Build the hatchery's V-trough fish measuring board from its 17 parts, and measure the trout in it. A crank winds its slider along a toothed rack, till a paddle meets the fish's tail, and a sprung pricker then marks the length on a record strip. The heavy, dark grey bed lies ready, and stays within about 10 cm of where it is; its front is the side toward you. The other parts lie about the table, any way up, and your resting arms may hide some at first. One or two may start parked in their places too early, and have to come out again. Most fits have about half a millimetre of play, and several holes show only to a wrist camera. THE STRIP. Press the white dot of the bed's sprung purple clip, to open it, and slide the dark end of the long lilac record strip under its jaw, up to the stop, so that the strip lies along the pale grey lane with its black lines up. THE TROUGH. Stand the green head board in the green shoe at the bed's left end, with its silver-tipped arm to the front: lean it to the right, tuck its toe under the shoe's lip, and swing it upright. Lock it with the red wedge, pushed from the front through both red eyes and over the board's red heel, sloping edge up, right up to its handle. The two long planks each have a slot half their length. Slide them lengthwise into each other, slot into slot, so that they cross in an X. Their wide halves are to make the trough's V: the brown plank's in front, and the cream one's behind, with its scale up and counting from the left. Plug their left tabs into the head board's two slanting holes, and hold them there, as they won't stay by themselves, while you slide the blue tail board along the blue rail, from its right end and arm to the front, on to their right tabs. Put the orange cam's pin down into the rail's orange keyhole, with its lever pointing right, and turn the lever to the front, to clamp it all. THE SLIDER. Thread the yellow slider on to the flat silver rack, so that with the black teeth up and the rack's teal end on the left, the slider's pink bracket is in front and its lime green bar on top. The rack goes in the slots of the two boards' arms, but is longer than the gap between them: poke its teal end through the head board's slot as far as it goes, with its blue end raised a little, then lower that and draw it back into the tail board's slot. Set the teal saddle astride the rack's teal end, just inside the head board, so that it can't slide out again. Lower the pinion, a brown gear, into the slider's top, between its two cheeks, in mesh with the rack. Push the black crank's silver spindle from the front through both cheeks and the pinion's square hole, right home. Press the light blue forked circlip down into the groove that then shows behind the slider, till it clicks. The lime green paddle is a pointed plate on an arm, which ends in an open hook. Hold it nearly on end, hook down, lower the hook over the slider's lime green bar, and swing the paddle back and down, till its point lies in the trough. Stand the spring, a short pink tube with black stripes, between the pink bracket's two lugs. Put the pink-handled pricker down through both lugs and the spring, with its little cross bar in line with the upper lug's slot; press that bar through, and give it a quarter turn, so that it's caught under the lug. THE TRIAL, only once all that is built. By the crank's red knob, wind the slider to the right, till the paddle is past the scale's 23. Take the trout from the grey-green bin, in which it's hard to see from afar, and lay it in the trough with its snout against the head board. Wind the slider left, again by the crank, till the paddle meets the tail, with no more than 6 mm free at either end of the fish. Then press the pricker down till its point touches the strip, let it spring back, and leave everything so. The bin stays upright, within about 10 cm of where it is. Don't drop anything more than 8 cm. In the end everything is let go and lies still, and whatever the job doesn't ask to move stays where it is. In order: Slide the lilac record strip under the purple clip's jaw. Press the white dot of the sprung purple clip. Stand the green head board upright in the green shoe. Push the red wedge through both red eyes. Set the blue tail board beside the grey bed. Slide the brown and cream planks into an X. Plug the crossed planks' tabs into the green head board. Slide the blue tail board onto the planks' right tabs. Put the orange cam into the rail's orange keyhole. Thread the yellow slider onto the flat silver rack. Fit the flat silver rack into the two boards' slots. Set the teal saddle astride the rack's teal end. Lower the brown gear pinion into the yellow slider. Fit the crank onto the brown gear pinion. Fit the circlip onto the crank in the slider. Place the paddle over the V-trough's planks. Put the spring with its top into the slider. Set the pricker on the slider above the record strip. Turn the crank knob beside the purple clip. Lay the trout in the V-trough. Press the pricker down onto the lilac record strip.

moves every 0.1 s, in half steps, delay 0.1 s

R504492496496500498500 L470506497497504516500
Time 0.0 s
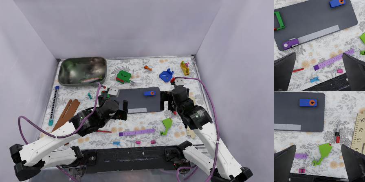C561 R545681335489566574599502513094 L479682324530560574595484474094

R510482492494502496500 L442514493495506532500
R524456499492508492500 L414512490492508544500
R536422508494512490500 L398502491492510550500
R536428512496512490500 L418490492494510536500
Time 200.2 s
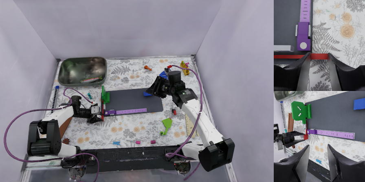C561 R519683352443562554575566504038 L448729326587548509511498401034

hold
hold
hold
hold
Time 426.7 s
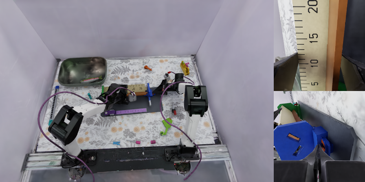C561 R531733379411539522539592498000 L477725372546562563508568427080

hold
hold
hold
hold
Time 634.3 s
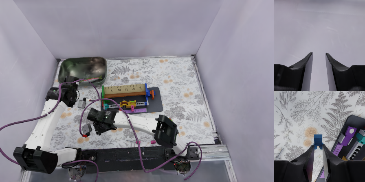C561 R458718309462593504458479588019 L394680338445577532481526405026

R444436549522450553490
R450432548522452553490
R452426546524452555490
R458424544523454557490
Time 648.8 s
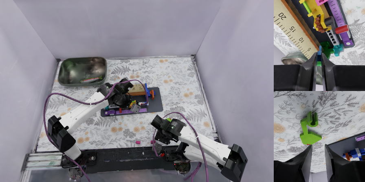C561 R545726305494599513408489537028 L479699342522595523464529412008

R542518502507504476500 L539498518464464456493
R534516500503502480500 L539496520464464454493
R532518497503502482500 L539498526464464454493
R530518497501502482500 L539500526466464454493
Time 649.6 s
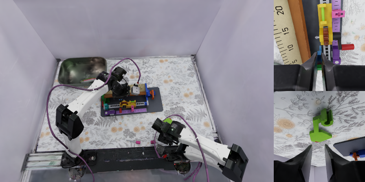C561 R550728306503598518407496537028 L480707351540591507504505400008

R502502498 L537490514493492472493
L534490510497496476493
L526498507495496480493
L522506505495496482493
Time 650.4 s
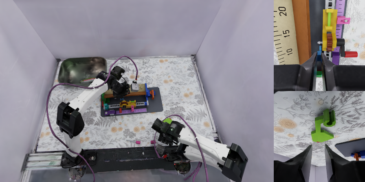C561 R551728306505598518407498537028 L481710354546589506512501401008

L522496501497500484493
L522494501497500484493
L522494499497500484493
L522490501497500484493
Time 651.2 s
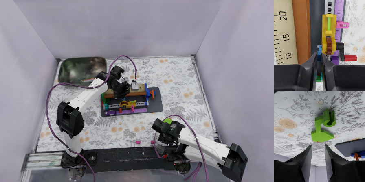C561 R551728306505598518407498537028 L483710354551586505512498401008

L504496502
L502498502
hold
L502496502
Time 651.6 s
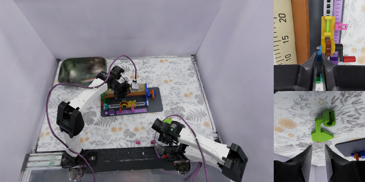C561 R551728306505598518407498537028 L483710354552585504512497401008

L500496502
L500496502
L500496502
L500496502
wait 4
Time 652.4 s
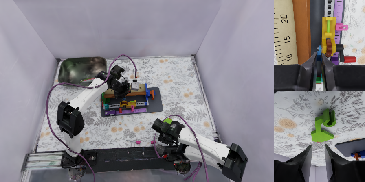C561 R551728306505598518407498537028 L484709354552585505512498401008

L502506498504502502493
L504510498506502502493
L502516498506502502493
L500522494
L498524490502502504493
L498520490
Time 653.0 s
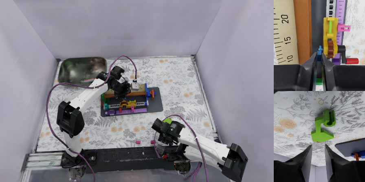C561 R551728306505598518407498537028 L484711355552585505512499401008

L498512492
L496510494
L496506492
L496504492
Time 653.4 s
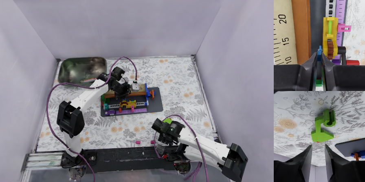C561 R551728306505598518407498537028 L484713354552585505512499401008

L496504492
L496506492
L498502492
L500496494
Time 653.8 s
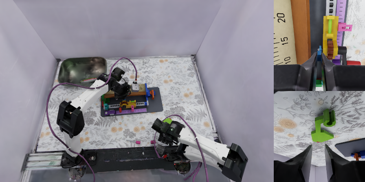C561 R551728306505598518407498537028 L483714354551586506512499401008

L500496494
L500498496
L500498496
L500498496
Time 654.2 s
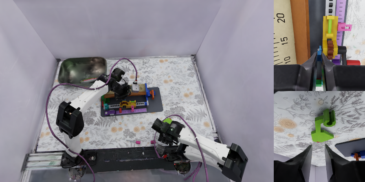C561 R551728306505598518407498537028 L484714354551586506512500401008

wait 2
L500500500
L500504500
L500508498
L500514498
L498518498
L498522496
L498526496498498502493
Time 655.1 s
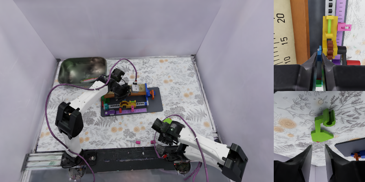C561 R551728306505598518407498537028 L484714354552585507512502401008

L496532494496498504493
L496532494494498504493
L498530494492498506493
L498530494492498506493
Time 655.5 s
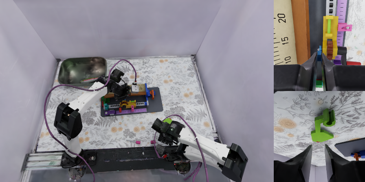C561 R551728306505598518407498537028 L483714354552585509512504401008

L498530494492498506493
L498530494492498506493
L498530494492498506493
L498530494492500504493
L498528494492498504493
L498528494492498504493
L496528494492498504493
L498528494492498504493
L498528494492498504493
L498528494492498504493
L494522494490500504493
L492518492486500503493
L494508496486500503493
L496498500488500501493
L498500502490500500493
L496502500492500500493
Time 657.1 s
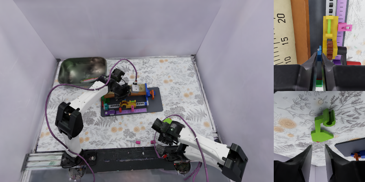C561 R551728306505598518407498537028 L484714354551586508511502401008

L496506502492500500493
L496510502492500500493
L496516502492500500493
L494520500492500500493
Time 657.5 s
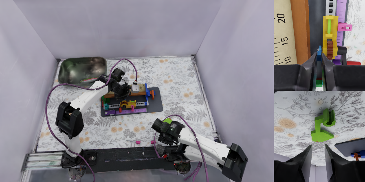C561 R551728306505598518407498537028 L484714354551586507511502401008

L492526498490498502493
L490530496490500502493
L492530496490500502493
L490530496490500502493
L492530494490500502493
L492530496490500502493
L492530494490500502493
L490530496490500502493
L490530496490498502493
L490530496490498502493
L492530496490500502493
L492530496490500502493
L492530496490500502493
L490530496490500502493
L490530496490500502493
L492522494488500501493
L494514490486500501493
L498502494488500499493
L500492498490500498493
L502490498492500496493
L504490494492500496493
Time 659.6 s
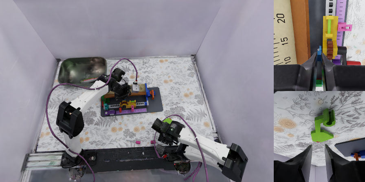C561 R551728306505598518407498537028 L484714354551586506511501401008

L504492494494500496493
L504492494494500496493
L504494496494500496493
L504496494494500496493
L504496494494500496493
L502496494494500496493
L502496492492500498493
L502496492492500496493
L502496494494500496493
L504496496494500496493
L504496498
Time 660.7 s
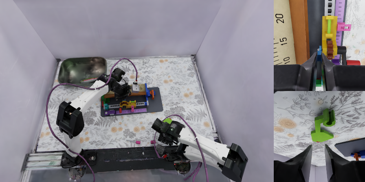C561 R551728306505598518407498537028 L484714353551586505511500401008

L504496498
L502494502
L502494500
L502494500
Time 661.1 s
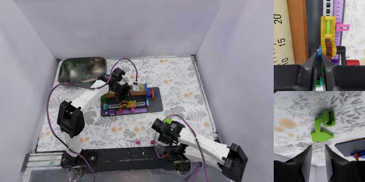C561 R551728306505598518407498537028 L484714353551586504511498401008

L504494500
L504494500
L502494500
L502496502
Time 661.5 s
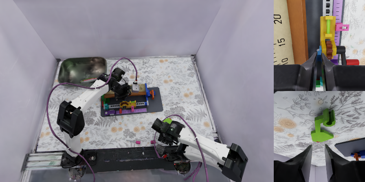C561 R551728306505598518407498537028 L484714353552586503511497401008

L502496502
L500498504
L498500506504498498493
L496506506
L496510504
L494514502502500500493
L494518502
L492522500500500504493
L492526500
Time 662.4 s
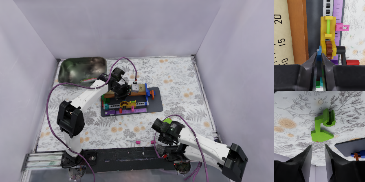C561 R551728306505598518407498537028 L484714353553585503511497401008

L490526498
L492526498
L490526498
L492524498
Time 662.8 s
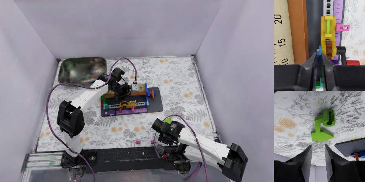C561 R551728306505598518407498537028 L484714353553585503511497401008

L490524498
L492522498
L492520498
L492510500
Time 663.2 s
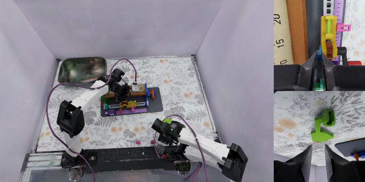C561 R551728306505598518407498537028 L484716353553585503511497401008

L490510498
L490508498
L492508498
L492508498
L492508498
L492508498
L492508498
L492508498
L492508498
R498508504502500502500 L494504500500500502493
R496514508 L498500502500500500493
R496526508 L498500502500500500514
R498536506 L498500502500500500508
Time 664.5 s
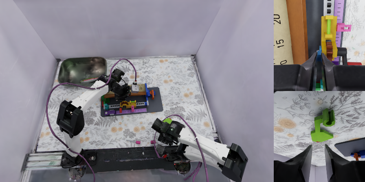C561 R550728306504598518407497537028 L484716353553585503511497401008

R502544504 L498500502500500500507
R504546506 L500494508
R502544508 L501492512
R500542508 L501492512
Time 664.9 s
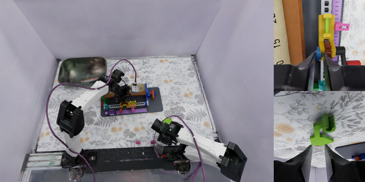C561 R550732306504598518408497538028 L483717352553585502511495401016

R504544506 L496484508
R506542502498498500500 L492478506502500500500
R508534502 L484462501500500502500
R504524502 L478448499
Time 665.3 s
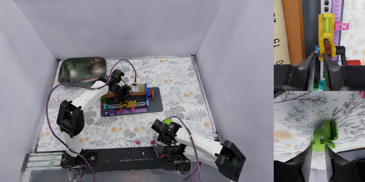C561 R551737307505598518408498538028 L483717352552585501511494401016

R502518500 L482450499
R502516498 L484452501
R504516496 L488452503506502498500
R504516494 L494448510508502496500
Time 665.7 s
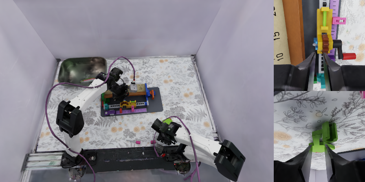C561 R551738308504598518408497538028 L481713351551586499512492401016

R504514494 L493450512510502494500
R502508498 L494452510510502494500
L496452510510502494500
L495450512512502495500
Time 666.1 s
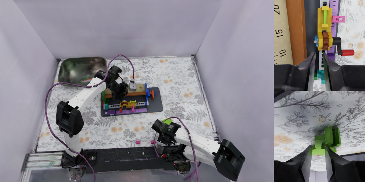C561 R551739307505598517407498537028 L480710352551586499513492401016

L497450512512502495500
L498456510512502495500
L498460508510502496500
L498464508510502496500
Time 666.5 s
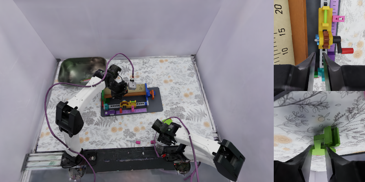C561 R551740307504598517407498537028 L479708352551586500513492401016

L500464508510502494500
L500468510510502494500
L500468508510502494500
L500470508510502496500
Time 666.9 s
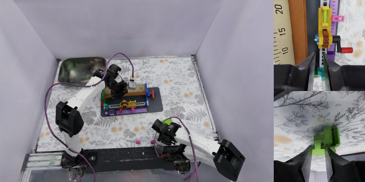C561 R551740307504598517407498537028 L479708352551586500512492401016

L500472506510502496500
L500478504508502498500
L500490500
hold
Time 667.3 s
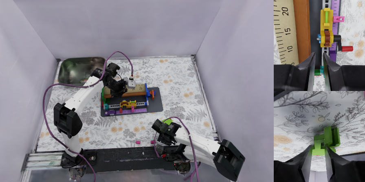C561 R551740307504598517407498537028 L479703353553585503511497401016

L500506500
L500508500
L500508500
L500508500
L500508500
L500508500
L500508500
L500506500
L500506500
R500500498500500500472 L498506500
R500500500500500500472 L498506502
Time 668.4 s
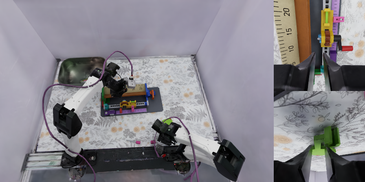C561 R551740307504598517407498537022 L479703353553584504511497401016

R500500500500500500483 L498506500
R500500500500500500490 L500506500
R500498500500500500490 L500506500
R500498500500500500490 L500506500
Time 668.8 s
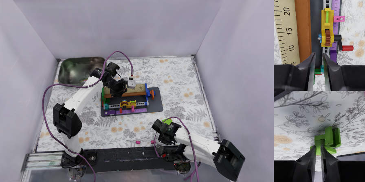C561 R551740307504598517407498537011 L479703353553585504511497401016

R506486494498500496490 L500506500
R513474489496500494490 L500506500
R506454494498500496490 L500506500
R498438502500500500490 L500504500
R488444509504500504490
R488460509504500504490
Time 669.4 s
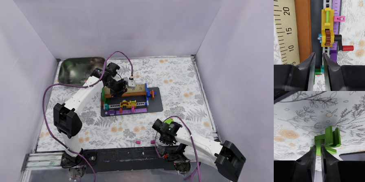C561 R553736306507599515407501537011 L479703353553585504511497401016

R496480504
R494484504
R490482506
R490482508504500504490
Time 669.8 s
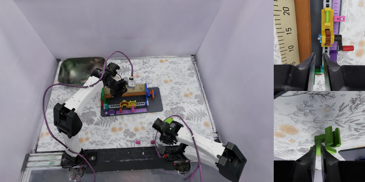C561 R553734306507599515407501537011 L479704353553585503511497401016

R490484508504500504490
R494490506
R496496502
hold
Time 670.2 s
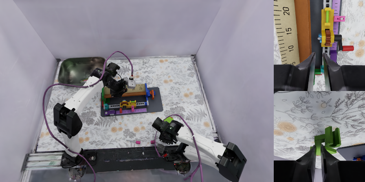C561 R552732307506599516407500537011 L479704353553585503511497401016

hold
hold
L493474486494498504510
L485448471488498509510
L485446473488498509508
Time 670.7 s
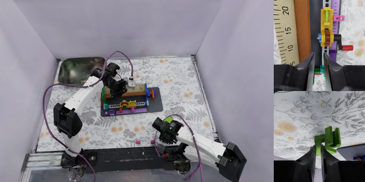C561 R552732307506599516407500537011 L479703353552585502511496401021

L492454450491502518500
L498476418489506528500
L501490424491506526500
L498494420495508528500
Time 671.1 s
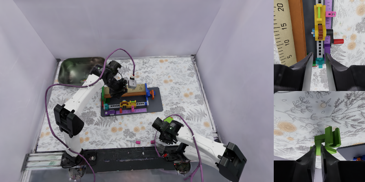C561 R552732307506599516407500537011 L479697347545589498509493401025

L483498423499506530500
L475500425499504530500
L470504415500508534500
L468504410502512536500
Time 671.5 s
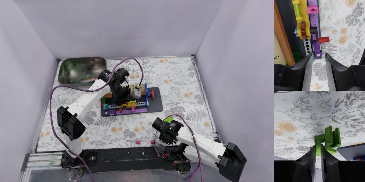C561 R552732307506599516407500538011 L480700337532594493504491401025

L467502426505510530500
L461504428508512534500
L457506432512516537500
R500470510498498498490 L453508432516520541500
